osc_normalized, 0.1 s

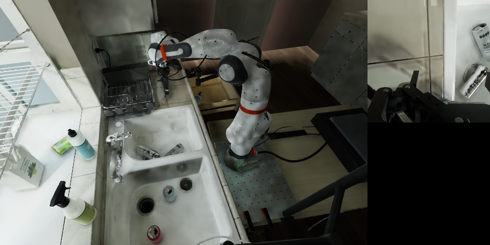R 376 -394 113, -6 27 -96, -1 96 27, 88. Camera 398 486 900, -9 -61 -78, -99 15 0

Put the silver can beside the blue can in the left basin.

[0.044, 0.181, -0.032, -0.022, 0.025, -0.070, -1.00]
